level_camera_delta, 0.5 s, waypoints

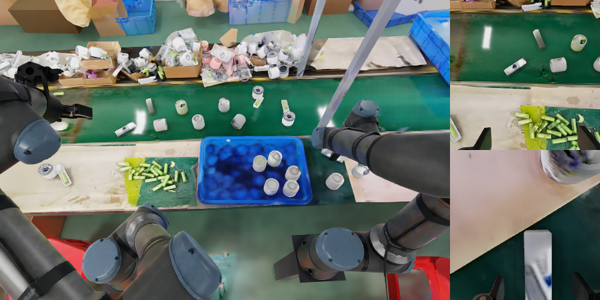R 479 951 545, 0 100 0, -52 0 -85, 71. L -456 549 447, -3 88 48, 100 0 6, 88. Camera 975, -2 86 51, 100 2 0

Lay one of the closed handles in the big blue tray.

R500507499500501500501 L500500500500500500501
